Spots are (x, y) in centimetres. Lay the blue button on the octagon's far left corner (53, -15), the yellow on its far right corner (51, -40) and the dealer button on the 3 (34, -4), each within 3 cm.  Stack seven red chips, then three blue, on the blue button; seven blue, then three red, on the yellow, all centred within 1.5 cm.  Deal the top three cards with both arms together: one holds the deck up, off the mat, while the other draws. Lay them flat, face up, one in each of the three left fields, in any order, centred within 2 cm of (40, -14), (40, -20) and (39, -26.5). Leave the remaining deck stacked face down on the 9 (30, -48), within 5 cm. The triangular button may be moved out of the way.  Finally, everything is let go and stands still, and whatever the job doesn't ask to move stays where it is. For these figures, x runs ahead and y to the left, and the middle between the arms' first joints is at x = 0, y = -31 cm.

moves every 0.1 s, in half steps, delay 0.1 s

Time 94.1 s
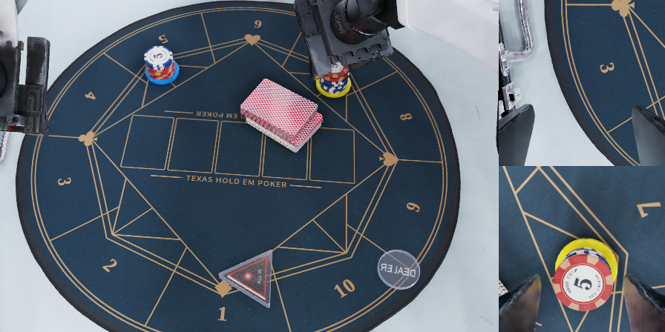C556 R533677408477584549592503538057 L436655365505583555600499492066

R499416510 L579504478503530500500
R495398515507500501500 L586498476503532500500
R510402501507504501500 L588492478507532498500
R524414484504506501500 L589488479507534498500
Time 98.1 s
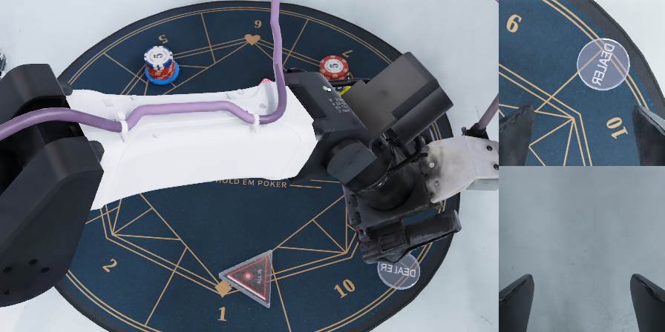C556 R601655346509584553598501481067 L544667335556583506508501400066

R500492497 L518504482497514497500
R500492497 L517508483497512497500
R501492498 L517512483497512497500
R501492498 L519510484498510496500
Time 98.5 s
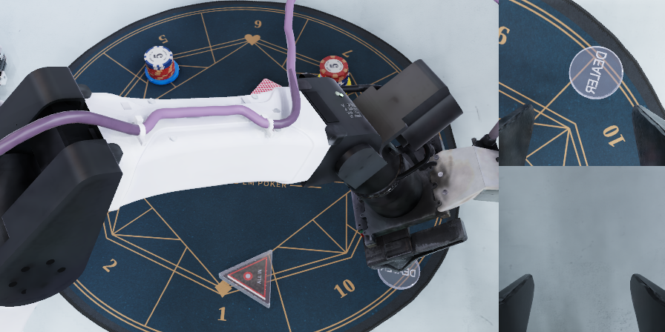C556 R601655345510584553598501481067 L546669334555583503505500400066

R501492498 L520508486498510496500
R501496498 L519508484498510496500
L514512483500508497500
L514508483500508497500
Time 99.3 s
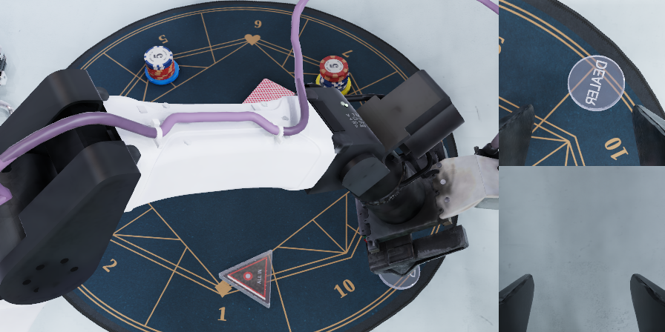C556 R602654345510583555598500482067 L547672334556583502503501400066

L507500482498506499500
L507498485498506499500
L505498488
L502498494
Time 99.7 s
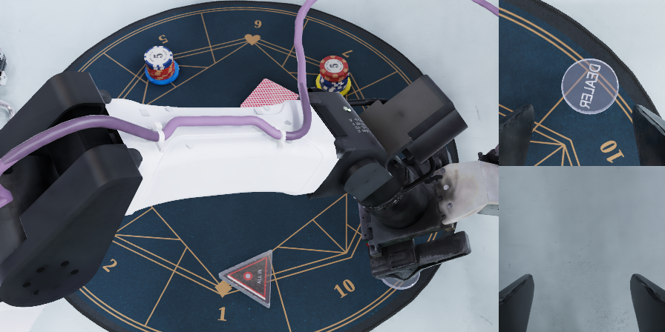C556 R602654345510583555598500482067 L548672332557582501501501400066

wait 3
L503502500
L504504498
L508518497500502500500
L510532495
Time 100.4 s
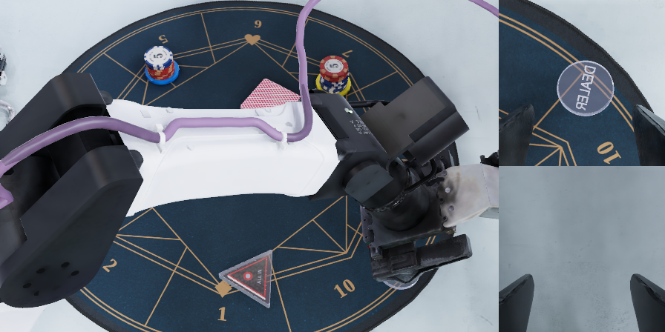C556 R602654345510583555598500482067 L548673332557582500500500400066

L510542495
L505542494
L503536497
L506524500
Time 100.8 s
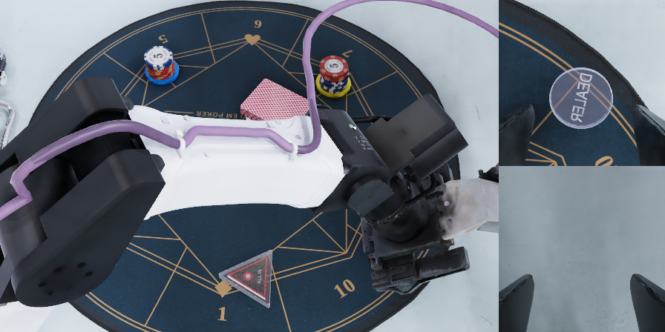C556 R602654345510583555598500482067 L549678331556583499499500400066

L506518502
L506518502
L503518500
L501518498
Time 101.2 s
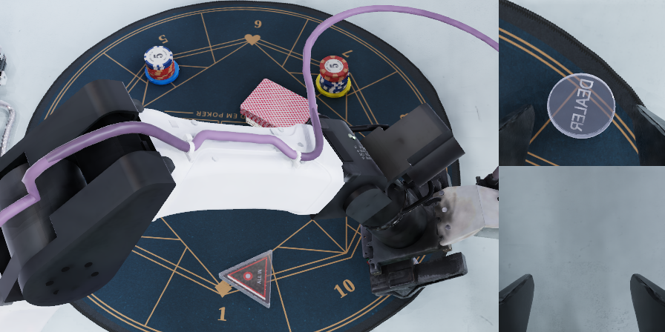C556 R602654345510583555598500482067 L549681331557582499499500400066

L501516498
L501514498
L501514498
L498512499
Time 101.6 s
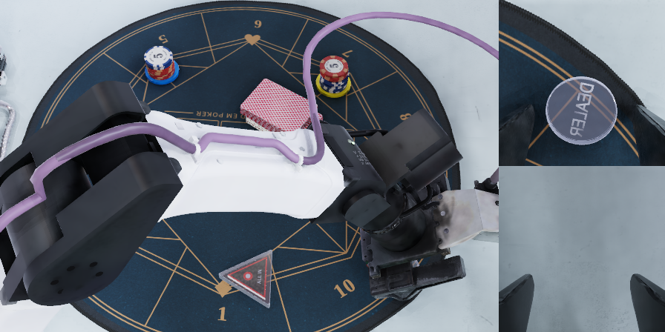C556 R602654345510583555598500482067 L549683331557582500499500400066

L498510499
L498506499
L501504498
L501504498
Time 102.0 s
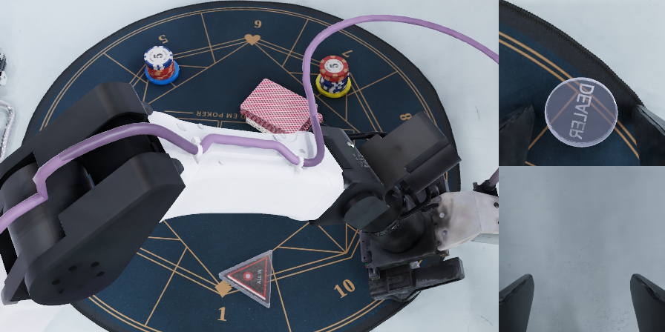C556 R602654345510583555598500482067 L549684331557582500499500400066

L498504499
L498504499
L498504499
L497504497
L497504497
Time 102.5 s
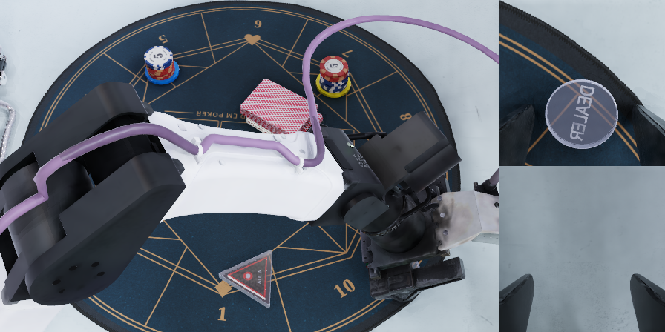C556 R602654345510583555598500482067 L550684331558582500499500400066

L497504497
L497504497
L497504497
L496510499
L497514497
L496514499
L496512499
L493512499
L493514499
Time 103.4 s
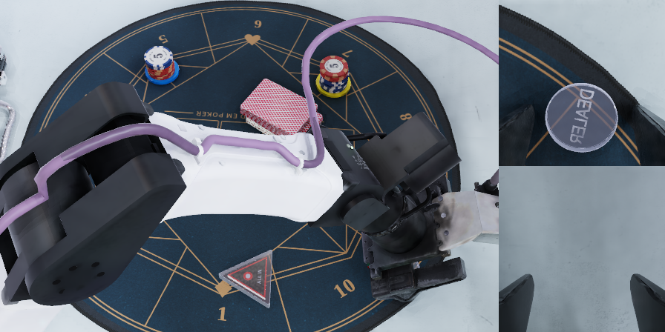C556 R602654345510583555598500482067 L550683331559581499498501400066

L493514499
L493514499
L493512499
L493512499
L493512499
L493512499
L493512499
L493512499
L493512499
L493516499
L493522499
L493522499
L493522499
L490522499499498507500
L489522498499498507500
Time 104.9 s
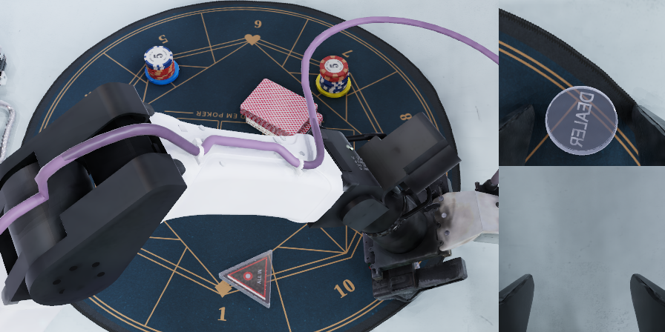C556 R602654345510583555598500482067 L551683331559580499498501400066

L489522498499498507500
L489522498499498507500
L489522498499498507500
L490522499499498507500
L490522499499498507500
L490522499499498507500
L489522498499500507500
L490522499499500507500
L489522498499498507500
L490526499499498507500
L490530499499498507500
L489530498499498507500
L489530498499498507500
L487530500499498507500
L486530498501498508500
L486530498499498510500
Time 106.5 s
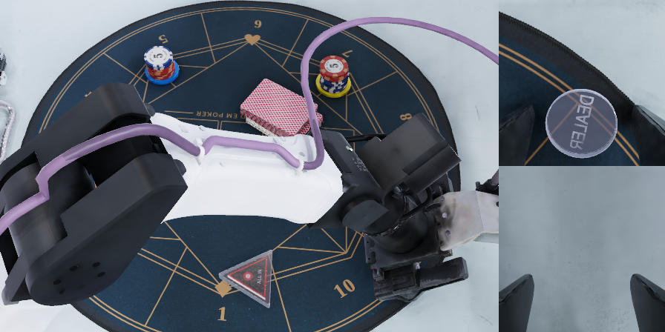C556 R602654345510583555598500482067 L551683331560580499498501400066

L484530500499498510500
L483530498499498510500
L483530498499498510500
L483530498499498510500
L484530500499498510500
L483530498499498510500
L483530498499498510500
L483530498499498510500
L483530498499498510460
L483530498499498510460
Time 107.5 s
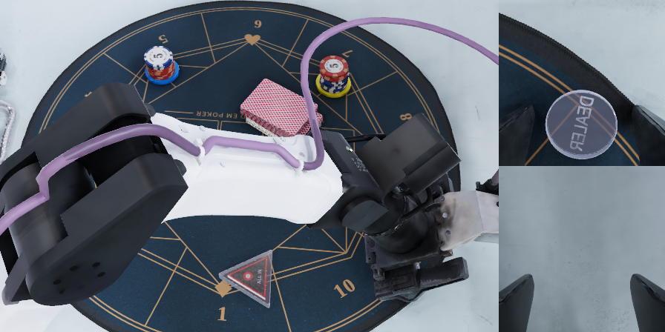C556 R602654345510583555598500482067 L552684331561579499498500400061

L483528504502498510460
L481528507502498510460
L481528507502498510460
L482528508502498510460
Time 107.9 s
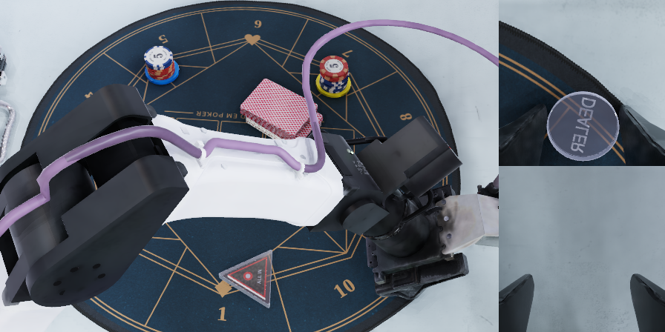C556 R602654345510583555598500482067 L552684330561579497497499400049

L482520508502498510490
L484512510503498508490
L490486512506498502490
L494458513508496497490
L485432521511492491490
L472406529513486488490
L471400531512486486490
R490500505500498500500 L462400541510480485490
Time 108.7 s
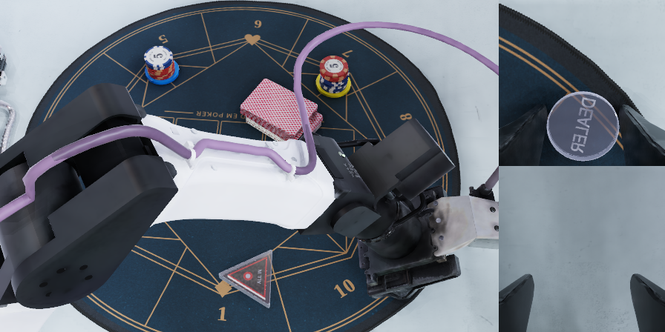C556 R602654345510583555598500482067 L548683329560580500499501400049

R484500510500494500500 L452404553510472482490
R477502512500492500500 L432414563509464484490
R478500513500494500500 L454416560508468481490
R462500523500488500505 L461416561511468478490
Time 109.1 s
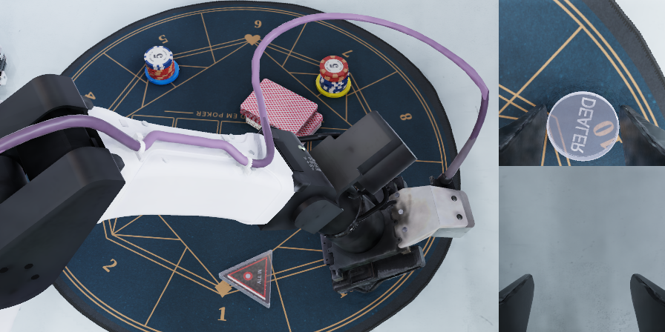C556 R600655345509584554599500484067 L537681332556582506509501400049

R449500532500484500505 L460418558511468478490
R432498542502478501500 L444422560510464479490
R448490539504484501500 L460420558510470479490
R447484544507486501500 L459418563511468478490
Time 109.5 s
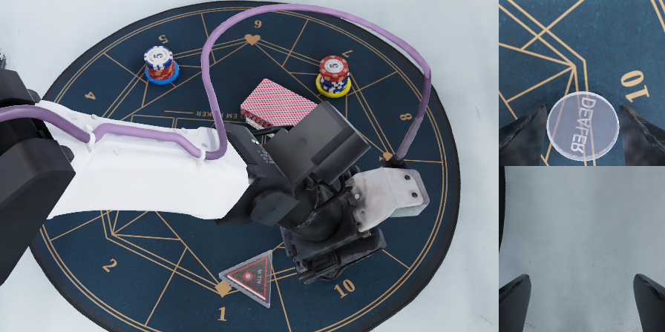C556 R592658348502585552600501495071 L526680336554583513522501402049

R440484549508484499500 L456422560513468479490
R425486554506478500500 L438430560511464481490
R442488545506484500500 L455428556511470481490
R445488545506486500500 L456428560511470481490
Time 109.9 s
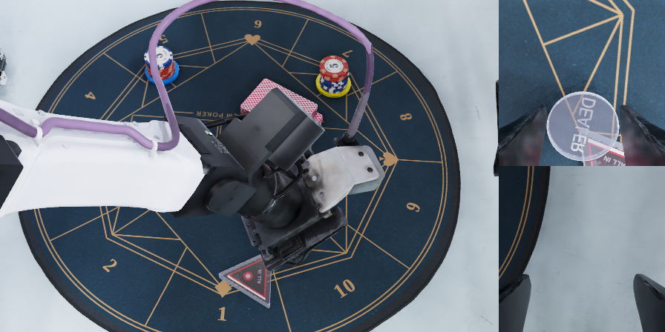C556 R582658354495585552600501507071 L515679340552583520535501406049

R441486547506484500500 L454430560513470482490
R425486554506480500500 L437436562512466484490
R437486546507484501500 L450436555513470485490
R438488544507484501506 L449436556513470485490
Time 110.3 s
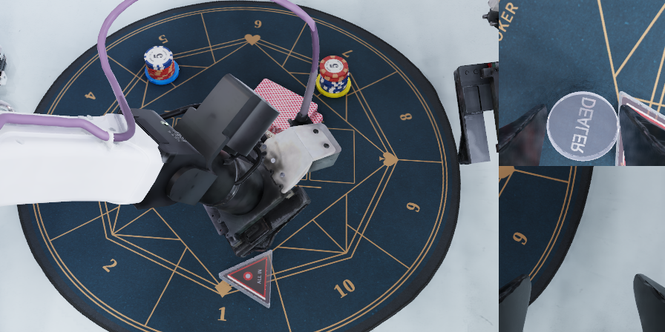C556 R573659359490586551598501518071 L504678344549583527547501412049

R437488543506482500506 L446438554513470485490
R422488554506476500500 L431442556512466486490
R432490545506480500500 L445440555512470486490
R435492542504478501500 L445440555513470488490
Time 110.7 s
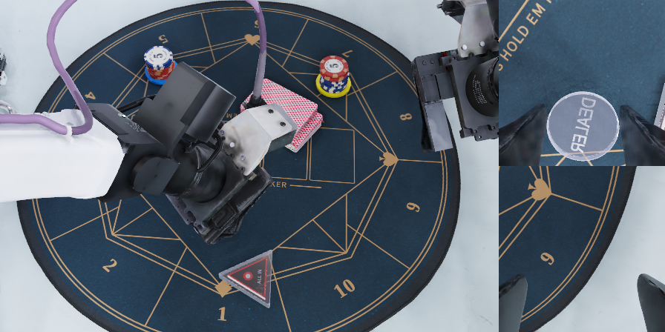C556 R565659364486586550597501525076 L496678348546583532557500418049

R434490540504476501500 L440446551512470489490
R419488549504472501500 L422450551509466489490
R429490537504474501500 L436450547511470491490
R428492535503474503500 L437448546511470491490
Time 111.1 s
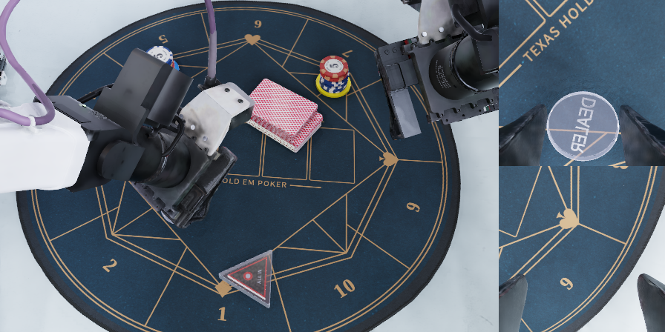C556 R554660372480586548593501536076 L484677354540583539569500428049

R428492535503474503500 L437450546509472492490
R417490545503470503500 L421450549509468492490
R429494531502474501500 L432452545511472494490
R428498525500472500505 L434452543511472494490
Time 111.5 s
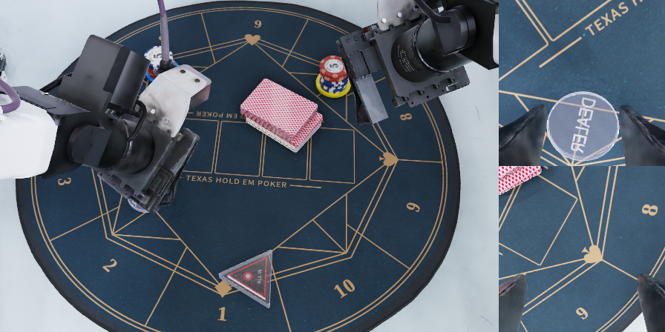C556 R544661378474585546588501547076 L473676358534583543579500438049

R428496525498472499505 L432452542511472494490
R416496533498468499500 L419452549511468494490
R429498521497474500500 L430452545512472495490
R430502514496472499500 L432452545512472495490
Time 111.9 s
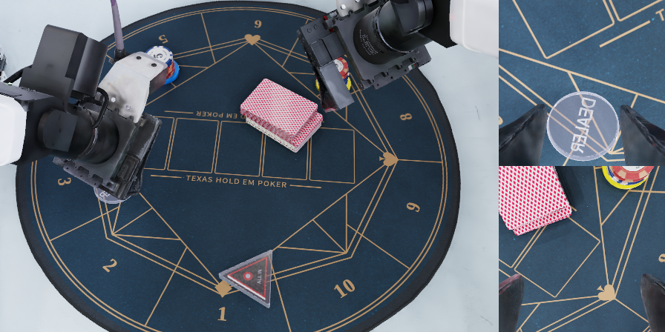C556 R535661384469584545583501556081 L463676361528584546585500448049

R430502514494470498500 L433450548514472496490
R417498526496468499500 L419452554514468496490
R433502514496472499500 L432450552514472496490
R438512505491474498500 L453466549514480496490
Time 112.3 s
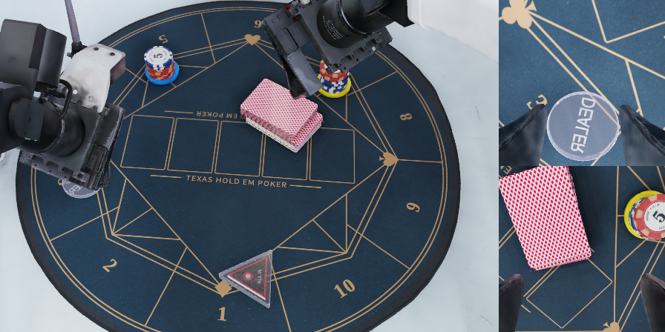C556 R525661391464584541576501565081 L453677364522585548591500459049

R445514500491474498500 L472480545515486497490
R441510510494474498500 L476492543515488497490
R444512504494476498500 L478492544517488496490
R461508490493482496500 L479484540517490496490
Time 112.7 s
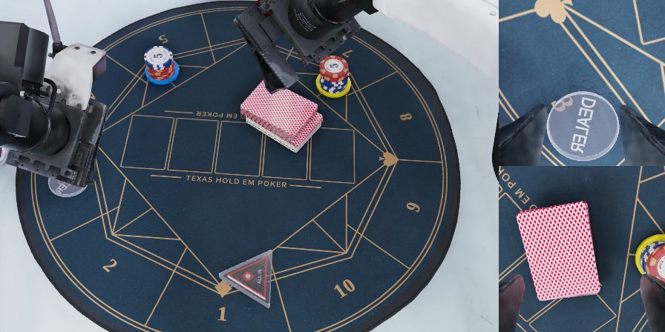C556 R515664396460584536568501573081 L447680366518586548594500466049

R476514482494486498500 L486480538517492496490
R487516478494490498500 L490476536518494497490
R489520482496492499500 L494478534517494496490
R489526482496494499500 L493480533517494496490
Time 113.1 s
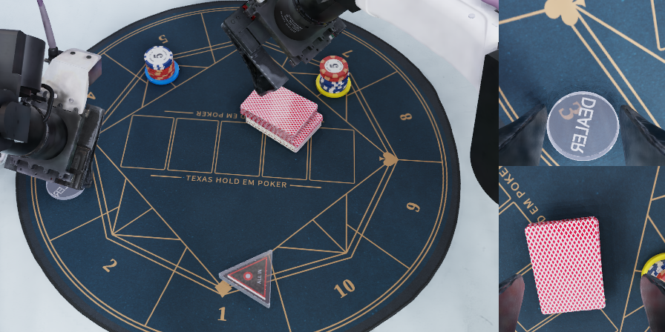C556 R512666397459585534564501576081 L445682366517585549595500468049

R489530482496494499500 L493478533515494497490
R486526485497494500500 L494478532515494497490
R486524488497494500500 L492482528513494498490
R485522490 L492484525513494498490
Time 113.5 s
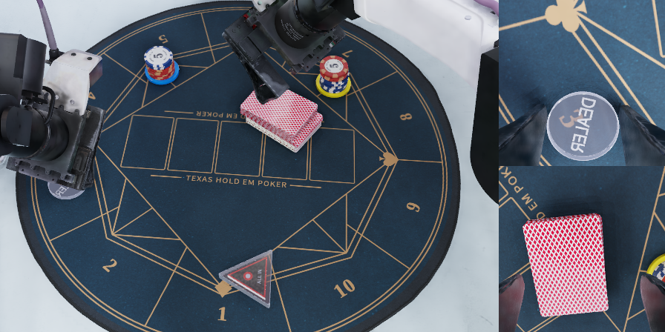C556 R513669396459585532564501577081 L446683367517584551595500468049

R485520490 L492484522510494498490
R486520488497494500500 L492484519508494497490
R488518487497494500500 L490484518507494498490
R487516484497494500500 L491484516507494498490
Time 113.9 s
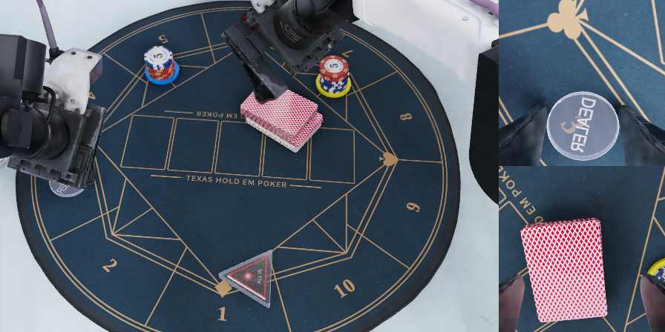C556 R512670396459585533564501577081 L446683368517583553595501468049

R489512485497496500500 L491484516507494498490
R486510485497496500500 L491484516507494498490
R486504488 L491484516507496498490
R489502491 L493484515507496498490
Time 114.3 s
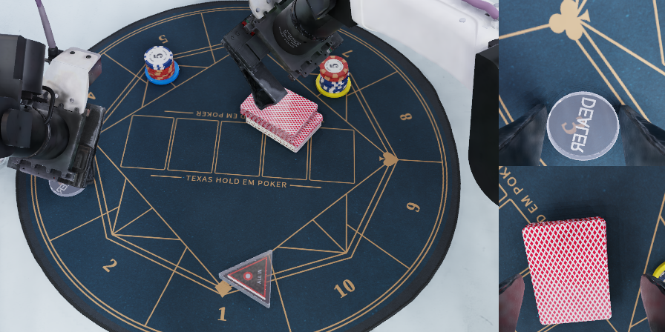C556 R512671395459585532563502577081 L445683369517583553595500469049

R497502495 L497484513507498498490
L501484511506500500490
R504502501 L502486510
R503500503 L502486510
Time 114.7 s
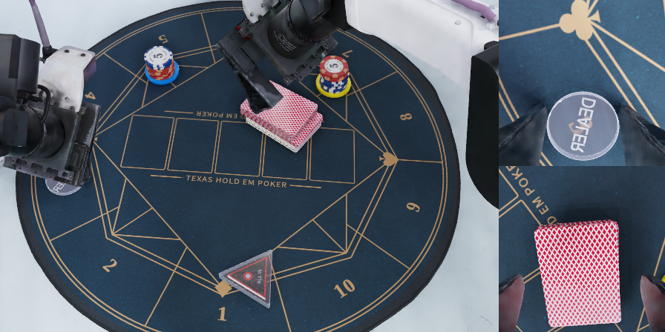C556 R510672394458586531562502578081 L444683369517583553595500470049

R503498503 L502486510
R503498503 L502486510
R503498503 L502486510
R503498503 L502486510
R503498503 L501488508
L500492506
hold
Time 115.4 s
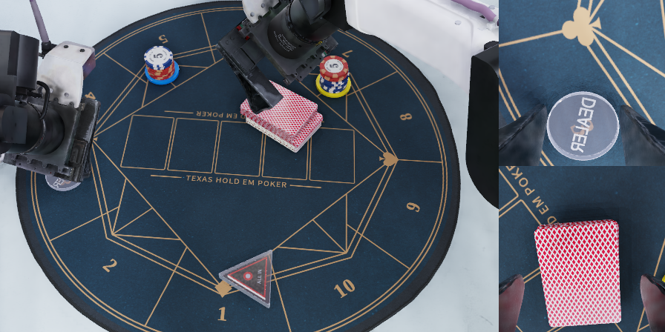C556 R510672394458586531562502578081 L444682370517582555595501470049

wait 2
R498502499500498500500
R497504497500494500500
R497518497500494500500
R497532495500492500500
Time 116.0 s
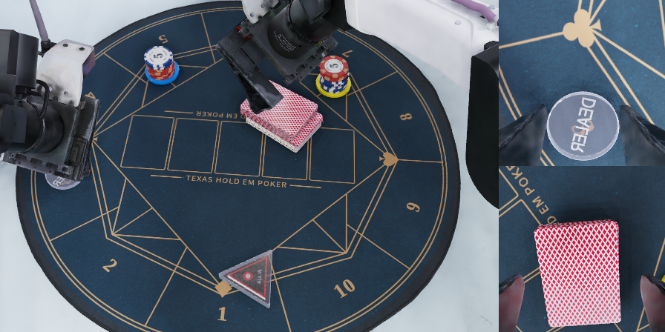C556 R510672394458585531562502579081 L444681370517582555595501470049

R497544495
R498548496
R497542500
R496528502
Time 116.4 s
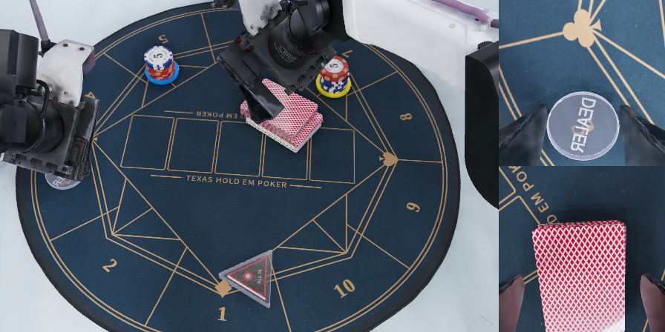C556 R510676393458586529560502580081 L444681370517582555595501470049

R496524502
R497524500
R497526500
R500530497
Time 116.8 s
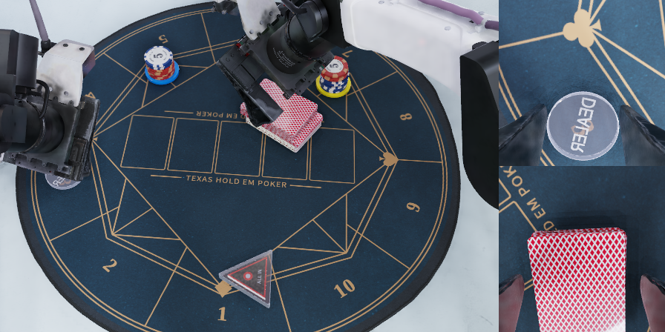C556 R510678394457585530560502580081 L444681370517582555595501470049

R500528497
R500524497
R498522496
R500520497
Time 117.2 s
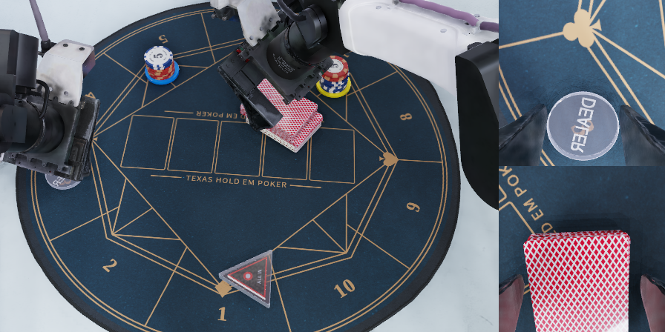C556 R510681394457585530560502580081 L444681370517582555595501470049

R500518497
R500516497
R498514496
R498514496
